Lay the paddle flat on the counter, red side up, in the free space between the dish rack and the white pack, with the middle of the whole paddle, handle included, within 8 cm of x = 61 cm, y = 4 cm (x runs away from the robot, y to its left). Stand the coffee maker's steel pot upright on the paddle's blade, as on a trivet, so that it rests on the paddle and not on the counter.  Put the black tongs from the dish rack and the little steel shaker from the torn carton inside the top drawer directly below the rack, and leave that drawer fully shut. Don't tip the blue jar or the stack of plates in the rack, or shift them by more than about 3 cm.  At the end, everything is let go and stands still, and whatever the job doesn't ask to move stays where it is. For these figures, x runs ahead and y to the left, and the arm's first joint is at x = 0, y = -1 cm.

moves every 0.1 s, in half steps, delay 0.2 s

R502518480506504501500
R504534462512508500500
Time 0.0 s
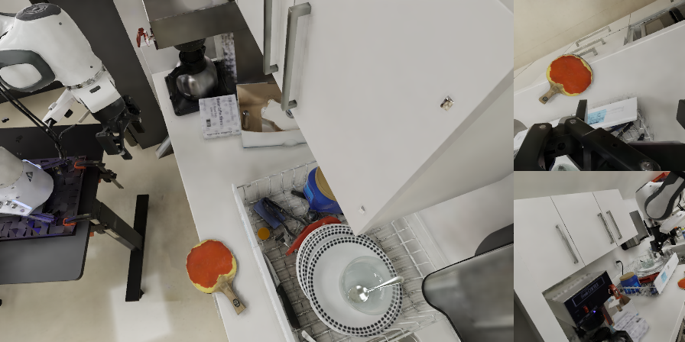C563 R425678358521595478513520597087e294594365

R508564430520512500494
R511586408528516502494
R512610384536520503491
R513624368540522502495
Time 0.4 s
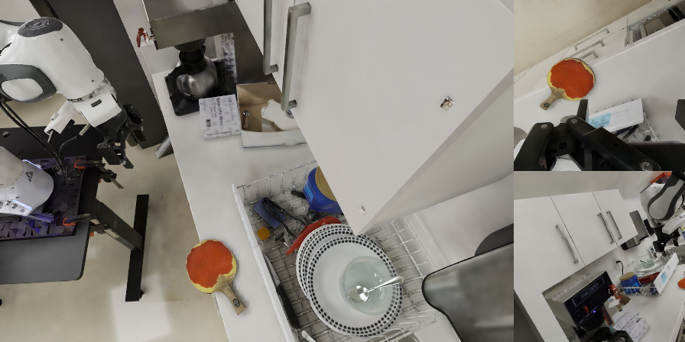C563 R426683352520596482518515597084e296593363

R517632360542524503492
R519634357542524503495
R523634358540524502492
R530630355540524502495
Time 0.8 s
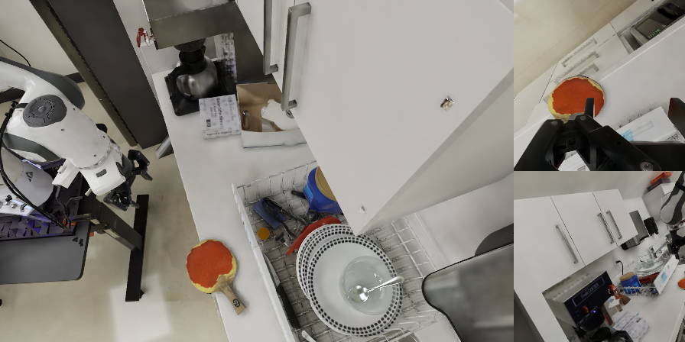C563 R426701333517599500530495595073e308593358

R537630350538524502492
R540632347538524502495
R541636351540524502491
R543638354543524501495
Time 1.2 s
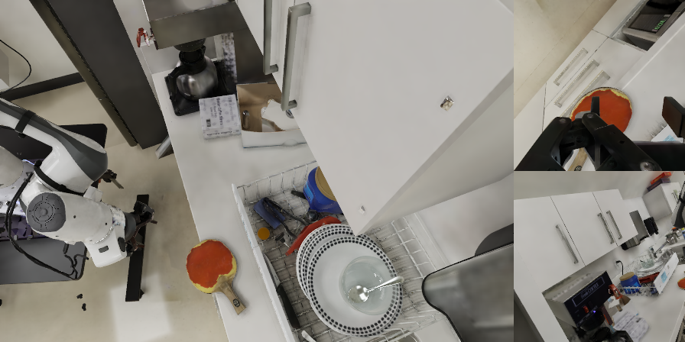C563 R427723309518596521546473585062e331598350

R549644363545528491494
R553652370544530483500
R560658390543536470500
R565662405541540460500
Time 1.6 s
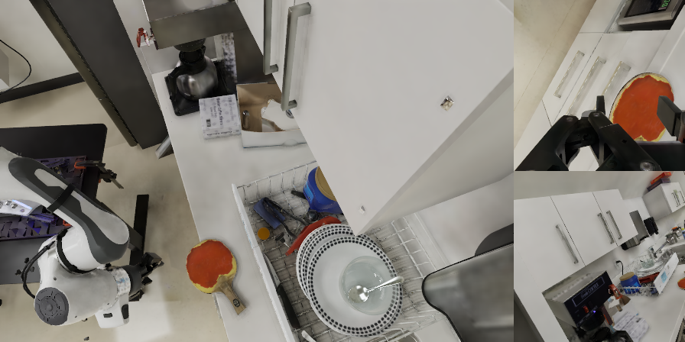C563 R429740291523591535557458571055e350609338

R569656424537542450500
R568648437532544445500
R568638447528546443500
R565630450527548440500
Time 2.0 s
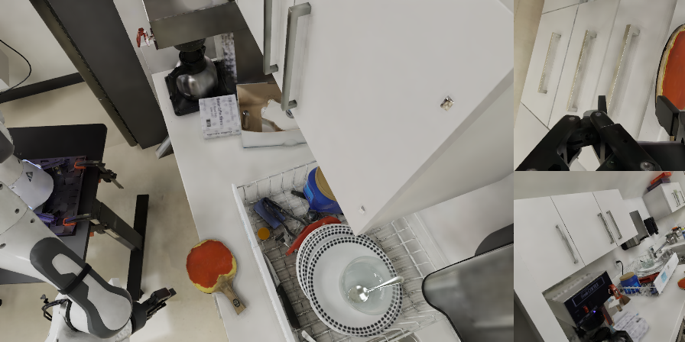C563 R436767277551574544559433544053e360632318

R570616459524544446500
R573604462520540451500
R584578477514528462500
R594556491508518473500
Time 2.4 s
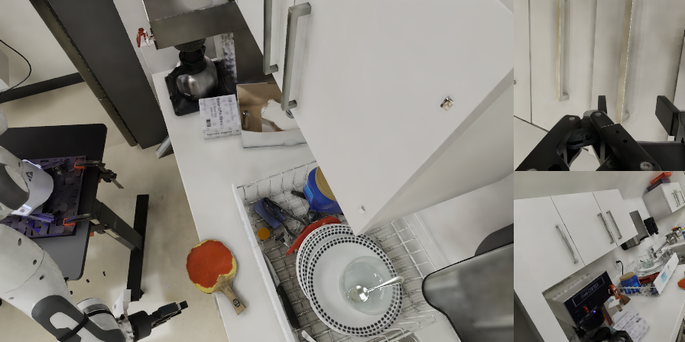C563 R443784273575554538549416523053e360650305

R598532502504510482500
R596518508500506490500
R580514506497504493500
R568518506
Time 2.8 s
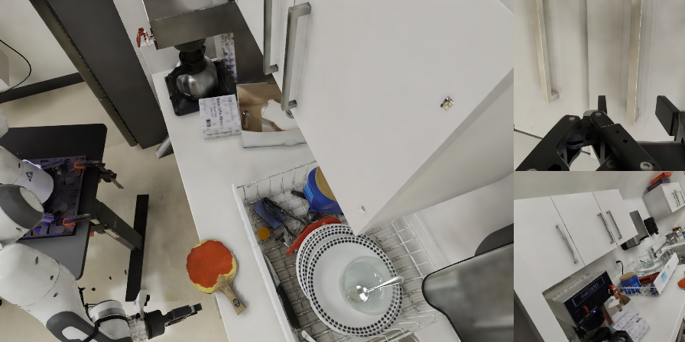C563 R454793273584542534540409514053e360665301

R553520503
R543520501502506500500
R537520499502506502500
R535520499502506502500
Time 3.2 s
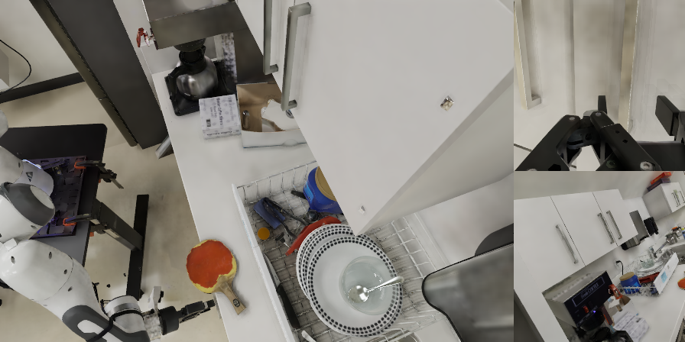C563 R464794276585541534537409516053e363669303

R527516495502506502500
R520512494502506502500
R512510492502506502500
R508508491504506503500
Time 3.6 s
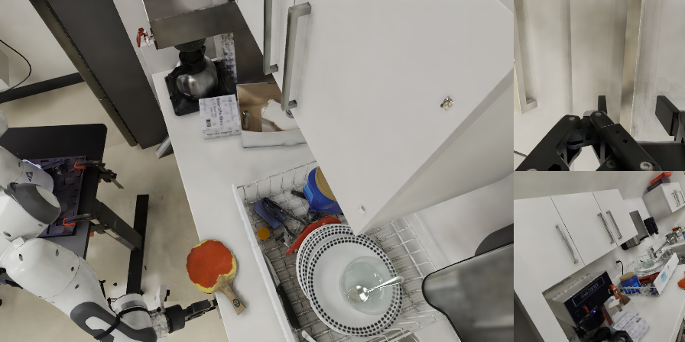C563 R468796277585541533537409517053e365672304

R506508491504506503500
R506508493504506503500
R505506495
R504504499
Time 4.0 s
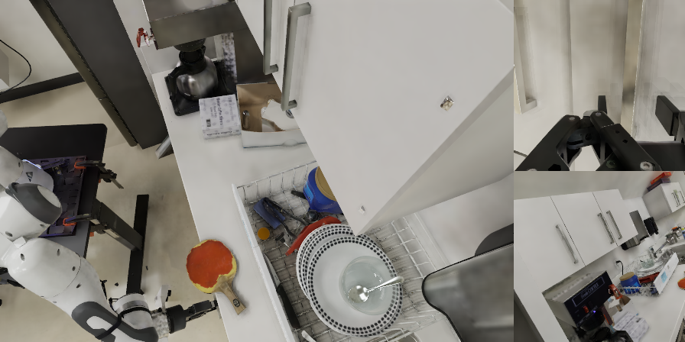C563 R468796277585541533538409516053e365673305

R504502501
hold
hold
hold
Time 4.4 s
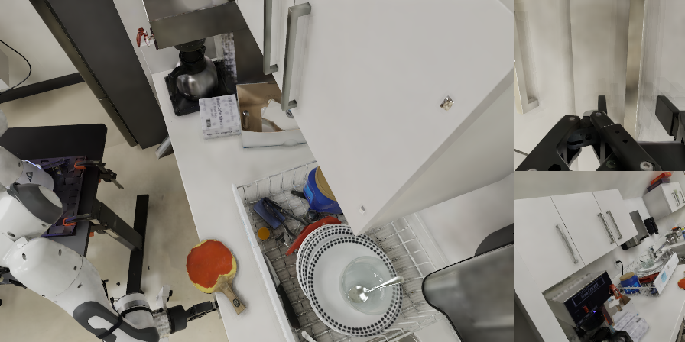C563 R469797276585541532539409514053e365674305

hold
hold
R498500500500500498460
R498500500500500498460
R498500500498500498460
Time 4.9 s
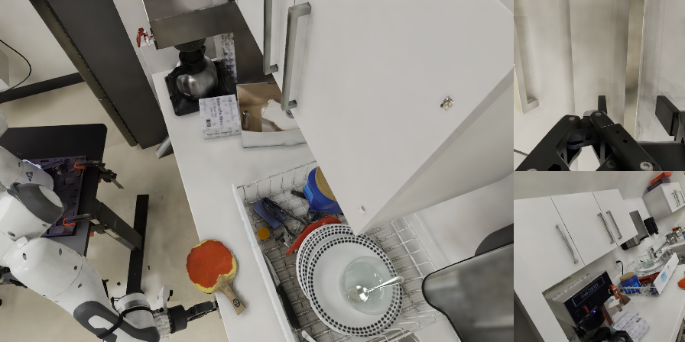C563 R469797276585541532539409514050e365674305

R498500500498500498460
R498498500498500498471
R498498500498500500481
R498500500498500500483
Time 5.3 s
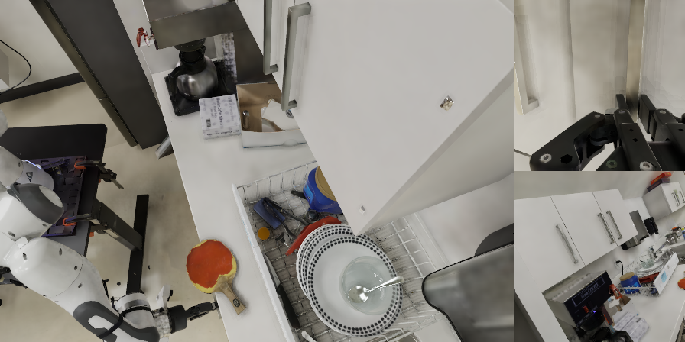C563 R469797276586541531539409514017e365674305

R498500500498500500483
R498500500498500500483
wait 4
R473500490
R451500482
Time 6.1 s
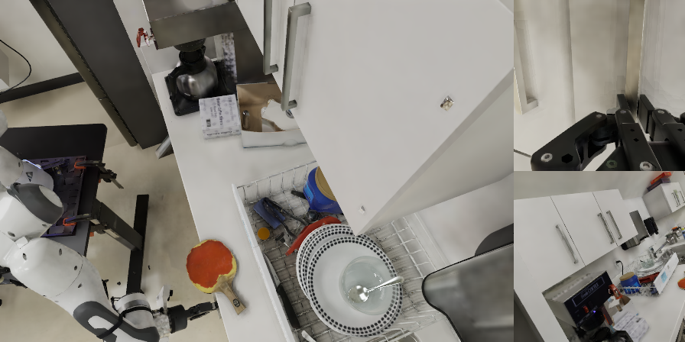C563 R469797276586541531538409514016e365674305

R409500467
R371500453
R339500440
R318500434
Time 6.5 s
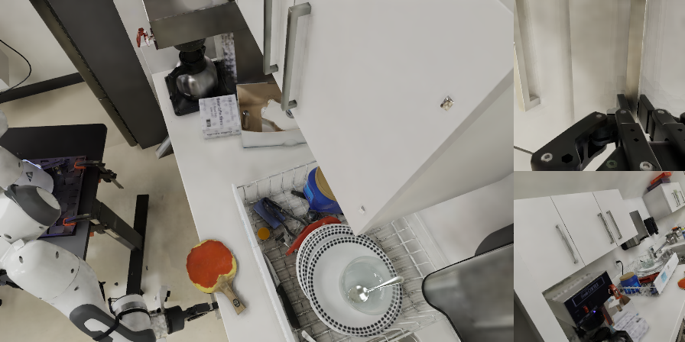C563 R464797274587539531537408514016e362673302

R310500430500498508490
R310500430498498508490
R314500431498498508490
R320500432498498508490
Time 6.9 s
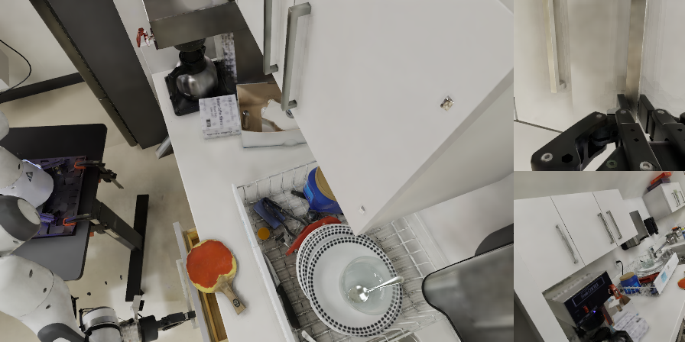C563 R445797267587538531535407514016e355669296

R331500436498498508490
R343500441498498510490
R369500450498498510490
R394500460498498510490
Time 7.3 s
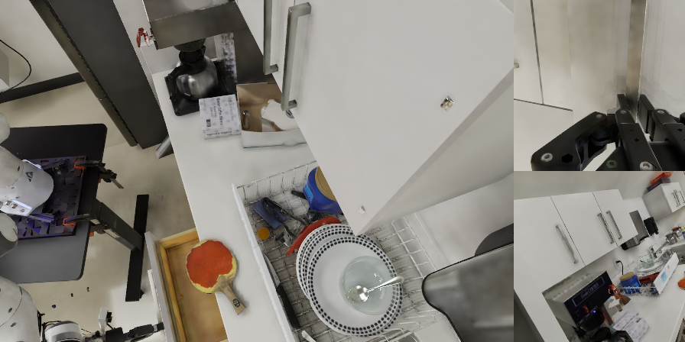C563 R421797259587537531535407514016e345666291

R430500471498498510490
R457500483500496508490
R474500488500496508524
R482500490500496508524
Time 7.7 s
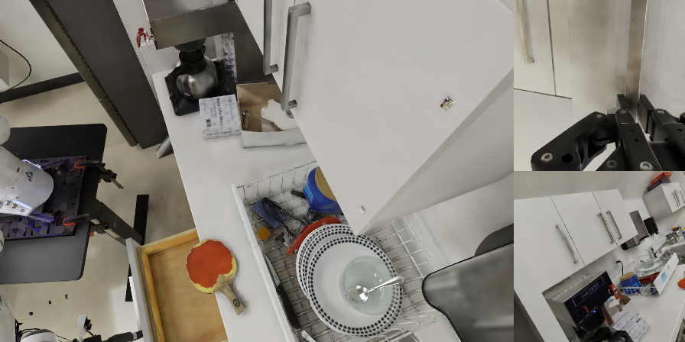C563 R408797254588538530535407514016e340666288

R482500490500496508523
R487496495501496506514
R493496503503494505505
R500494508503496505500
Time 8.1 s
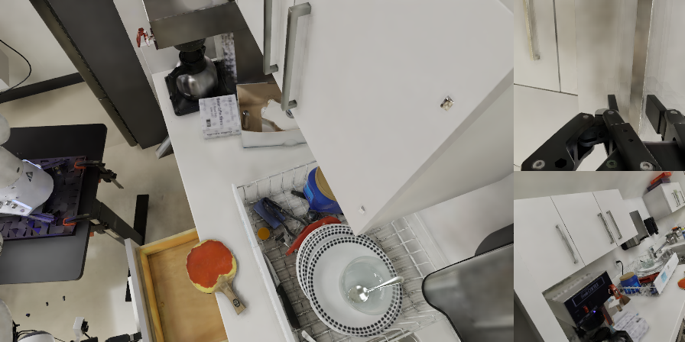C563 R406797252587540529537408515037e339666288

R502496509505498503500
R503498507
R501500506
hold
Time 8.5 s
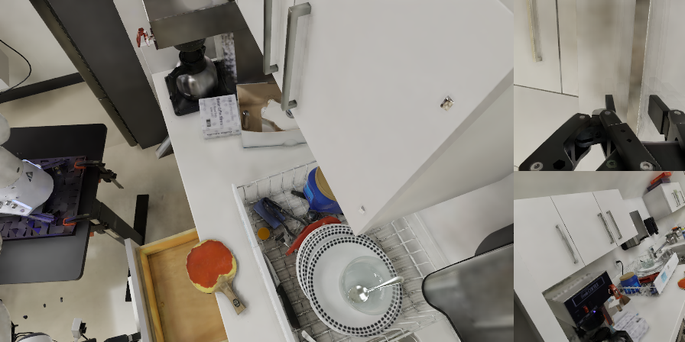C563 R406797252586541531538409515040e339665288

hold
hold
hold
hold
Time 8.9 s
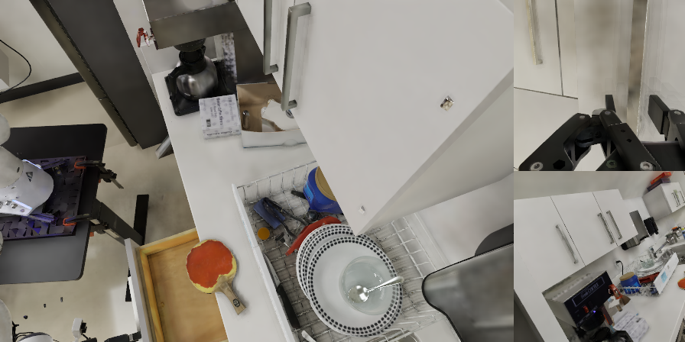C563 R406797253586541531538409514040e339665288

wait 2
R478488496
R460476488500500502500
R450438504501498513500
R451402520504496521500
R472360555505494534500
R493336584505494546500
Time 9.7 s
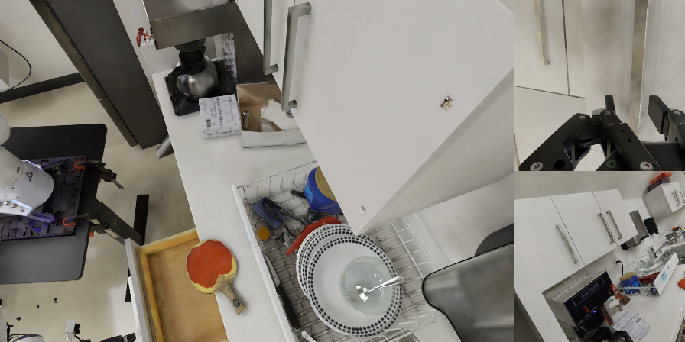C563 R400795252584544532542410514040e339660289

R527328606500492557500
R547326618498490561500
R582348609488488559500
R605372593480488555500
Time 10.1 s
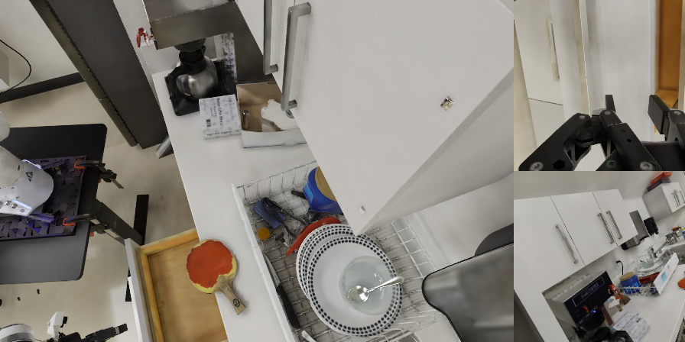C563 R401772262567563538563424515040e344634303

R627408567474486548508
R640438543469486541508
R648462525468484536509
R658474508466484534500
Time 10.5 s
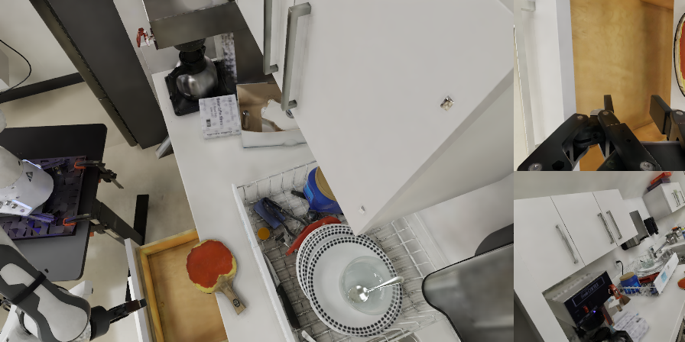C563 R421754275544583534579446529048e351617324

R668478498466482534507
R675482491464482533500
R680490488464482533506
R682496491466482534500
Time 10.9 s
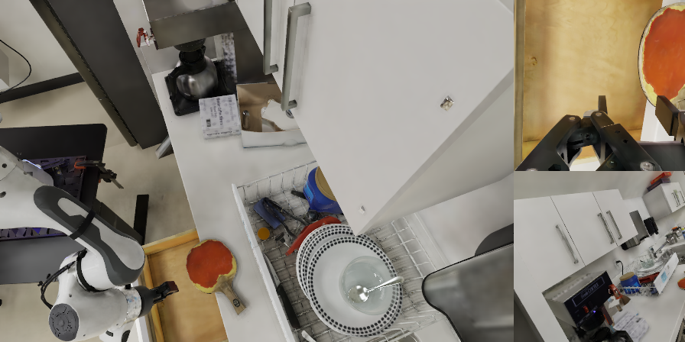C563 R441748280528593524583465543055e358617334

R667502492471482533505
R651506489473484531500
R622510484478486526500
R600514482483490523500
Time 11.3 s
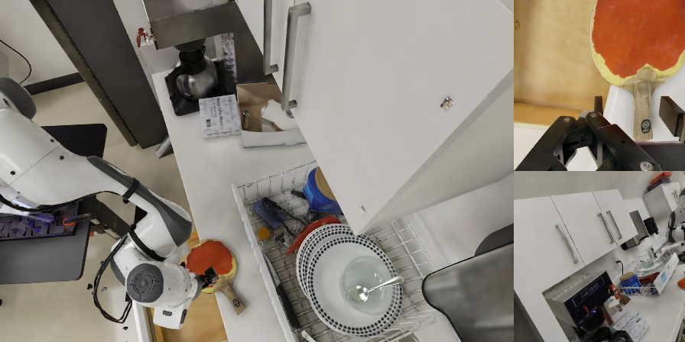C563 R465743282512599508582486555061e370626340

R565518483489492516500
R540520484494496511500
R521522488498496508500
R512518492501498506500
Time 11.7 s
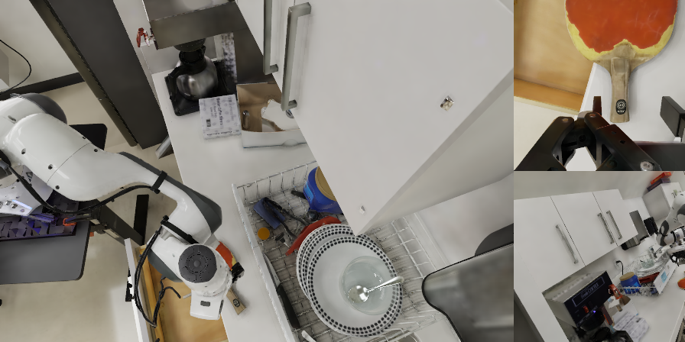C563 R478742282503600500581498559062e378638341

R507516495501498506500
R506514499
R509510498
R511504498
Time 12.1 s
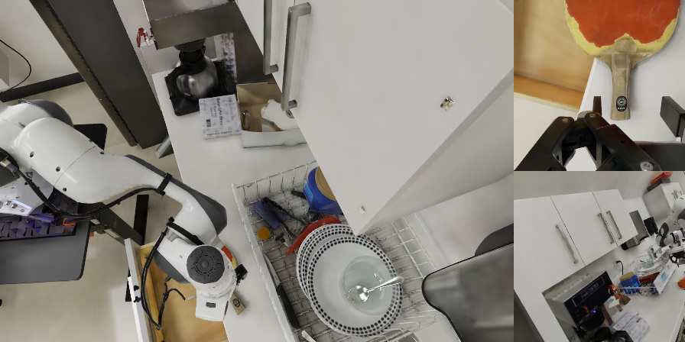C563 R479743281501600499580500560062e380642340

R511498498
R506494499
R504494503
R501496504
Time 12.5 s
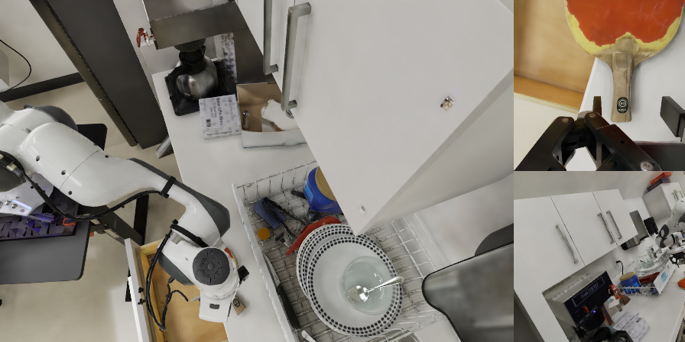C563 R480745280499600499580501560062e381645340

R499498504
R497500504
R497500504
R497500504
R497500504
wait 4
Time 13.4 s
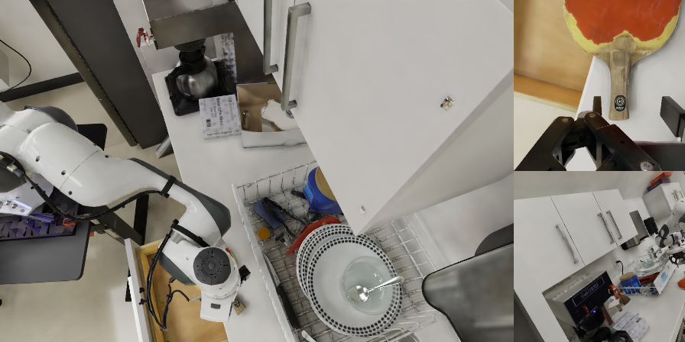C563 R480744280500600499580501560062e381645339

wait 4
R498522502
R498546502
R500572500
R503592495
R508592491
R511586488
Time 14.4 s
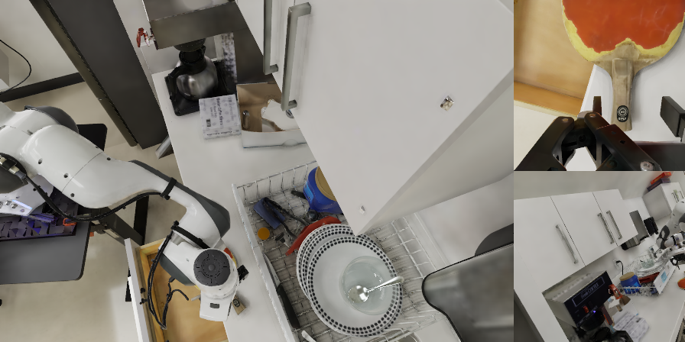C563 R479751282498600501580501560062e381647339

R513568488
R517552487
R519540488497500495500
R521532488497500495500
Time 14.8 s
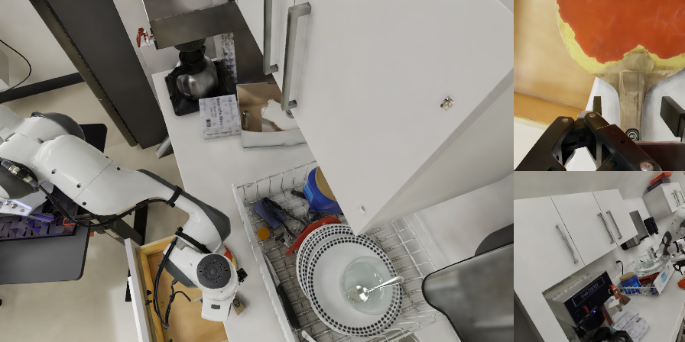C563 R477762282498600501580502560062e382652338

R521524486497500493500
R521518486497500495500
R521514486
R521512488
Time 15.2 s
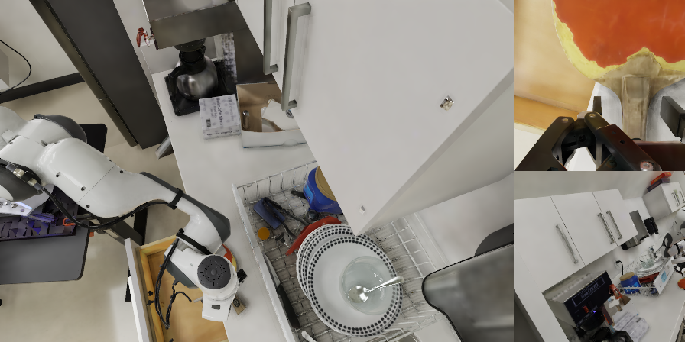C563 R477764282498600500580501560062e383653338

R521512488
R521512488
R519512490499500496460
R516508491499500496460
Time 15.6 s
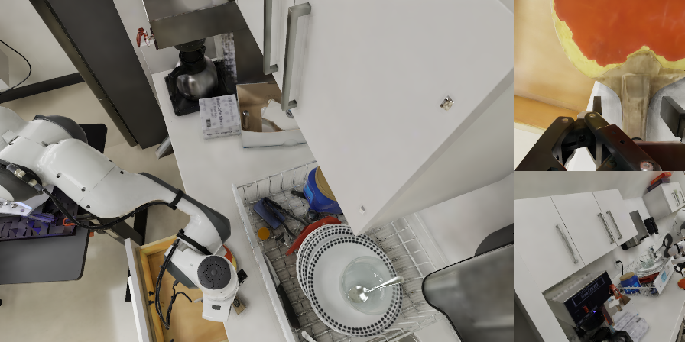C563 R478765281498600500580501560062e383654338

R511504496499500496460
R508498500500500498460
R504498503502500498460
R502498502502500498460
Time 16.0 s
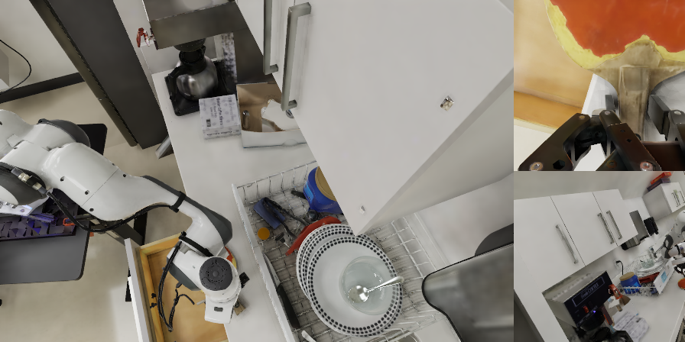C563 R480766280500600499580501560040e383656337

R499498504502500500460
R499498504
R499498504
R497498504
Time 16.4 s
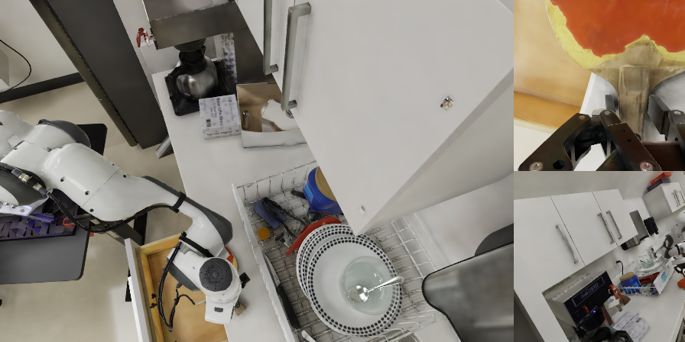C563 R480766280500600499580500560040e383657337

R498498502
R496476501
R492452500
R490436500
R484424501
R481438502
R478458506
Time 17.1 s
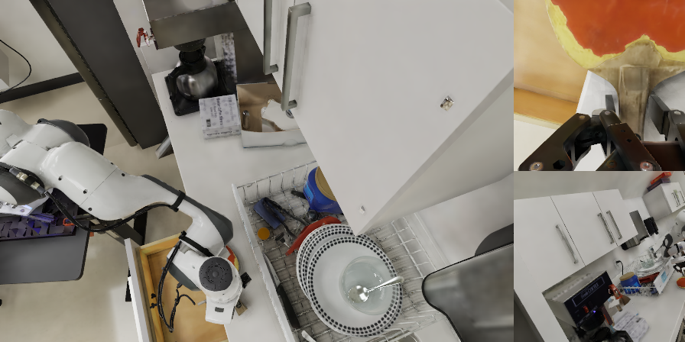C563 R482761279502600499580499560040e383655337

R474476507
R474488507
R472490506
R474490507
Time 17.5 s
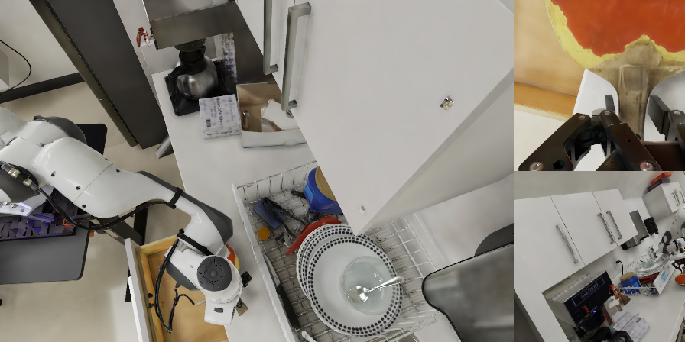C563 R482757279502600499580499560040e382653337

R474488505
R477492503
R481496502
R486502499
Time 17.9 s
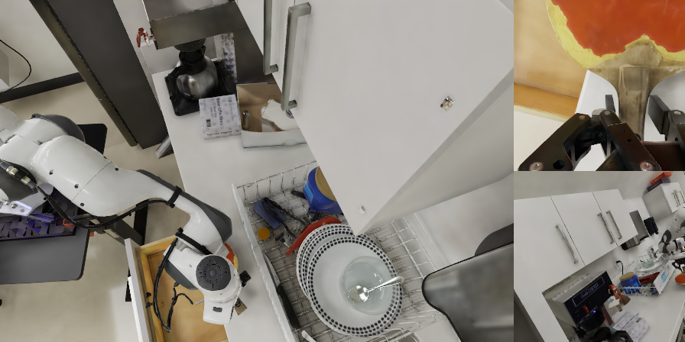C563 R481756280501600500580499560040e382651338

R492504498
R498504498
R505504497
R507502497
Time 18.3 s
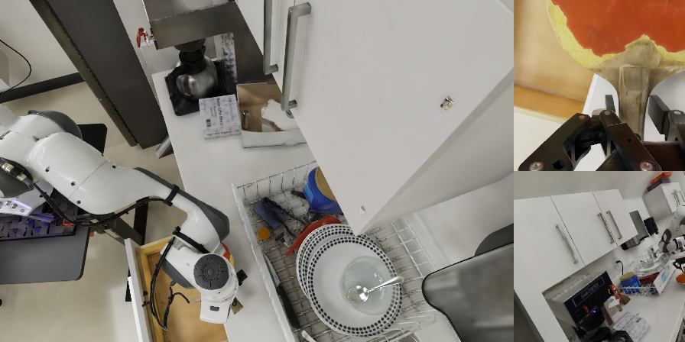C563 R478756280499600500580501560040e382649338

R507502497
R507502497
R507502497
R507502497
R507502497
R507502497
R507502497
R507502497
R507502497
R507502497
R504502499
R502504498
R502504498
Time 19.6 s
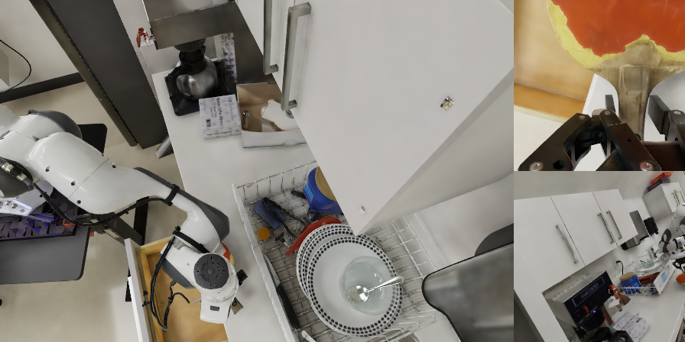C563 R479755280500600500580501560040e382649338

R502504498
hold
hold
hold
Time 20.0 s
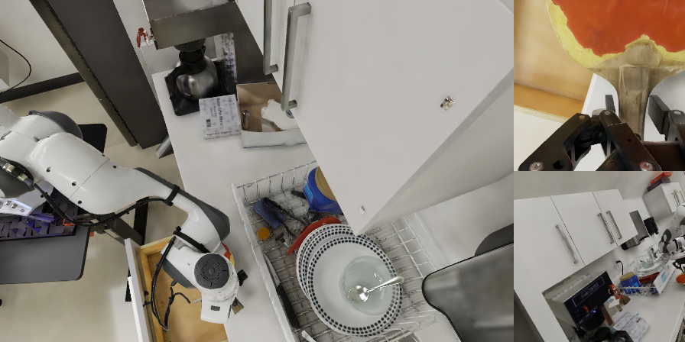C563 R479756280500600499580501560040e382649338

hold
hold
R490498520500508500490
R481496543500516500490
R464494583500528500490
